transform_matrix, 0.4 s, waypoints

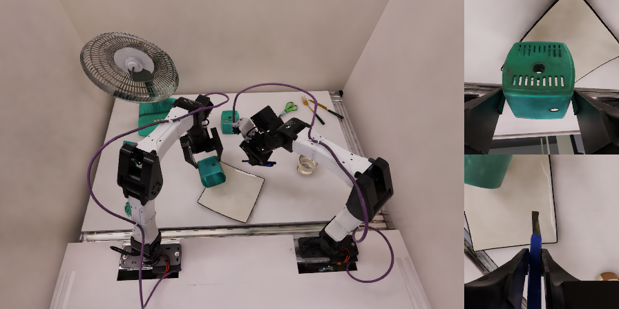R 273 -58 181, 27 46 -85, 84 -55 -3, 13. L 295 107 154, 0 -14 -99, 24 -96 13, 77. Camera -210 42 964, 55 -3 -84, -5 -100 0
right matrix: 0.479 0.836 0.268 0.273 0.697 -0.548 0.462 -0.058 0.533 -0.035 -0.845 0.181; gripper: 0.013
left matrix: 0.970 0.244 0.001 0.295 0.242 -0.961 -0.136 0.107 -0.033 0.132 -0.991 0.154; gripper: 0.077

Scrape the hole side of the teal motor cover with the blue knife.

right matrix: 0.368 0.894 0.256 0.315 0.669 -0.446 0.594 -0.040 0.646 -0.047 -0.762 0.153; gripper: 0.000
left matrix: 0.990 -0.111 0.091 0.336 -0.113 -0.993 0.022 0.164 0.088 -0.032 -0.996 0.181; gripper: 0.055
